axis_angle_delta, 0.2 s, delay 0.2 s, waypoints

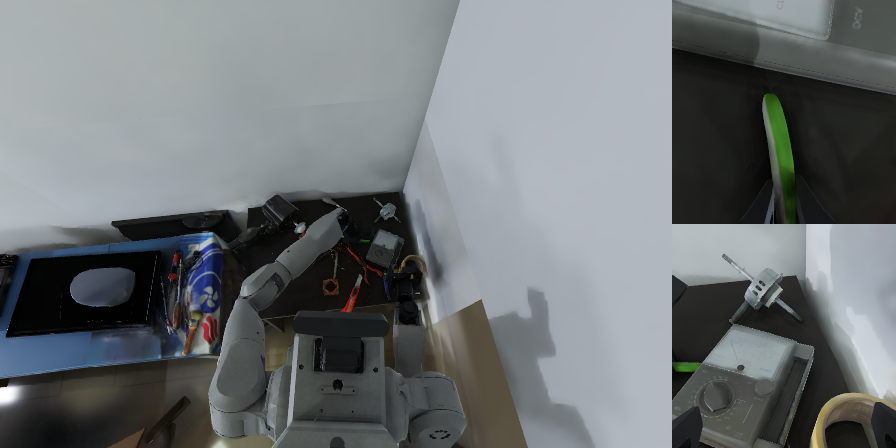R 450 -259 152, 95 -3 -32, -3 -100 0, 89. L 607 -99 14, -9 -42 -91, -98 19 1, 11. Camera 78 16 1362, 41 -1 -91, 2 -100 2

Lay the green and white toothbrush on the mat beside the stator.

left position: 0.1 0.0 1.5; rotation: 0.70 -0.06 0.71 0.3; gripper: 0.0
